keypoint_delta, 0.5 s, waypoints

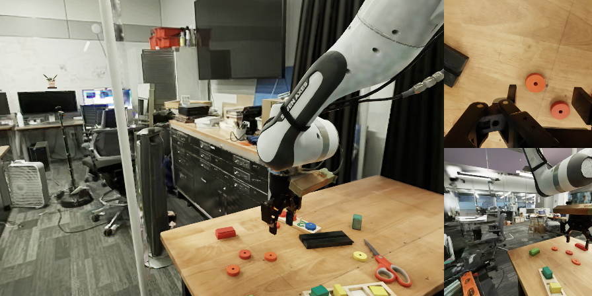R 159 396 688, 2 100 4, -79 4 -61, 60. Camera 515, 0 24 97, 100 1 0

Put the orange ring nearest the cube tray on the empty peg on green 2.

R480562532497504497495498486
